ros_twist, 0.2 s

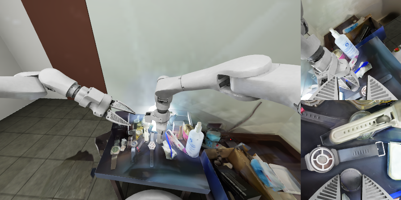R 509 -34 17, 0 1 -100, 97 -24 0, 36. L 438 122 262, 0 -82 -57, -82 33 -47, 50. Base. Camera 42 26 618, 84 0 -54, 0 -100 0

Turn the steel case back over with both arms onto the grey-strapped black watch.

right_twist: {linear: {x: -0.002, y: -0.006, z: 0.001}, angular: {x: -0.01, y: 0.01, z: -0.01}}
right_gripper: {position: 0.033}
left_twist: {linear: {x: 0.000, y: 0.000, z: 0.000}, angular: {x: 0.00, y: 0.00, z: 0.00}}
left_gripper: {position: 0.052}
cmd_vel: {linear: {x: 0.000, y: 0.000}, angular: {z: 0.00}}
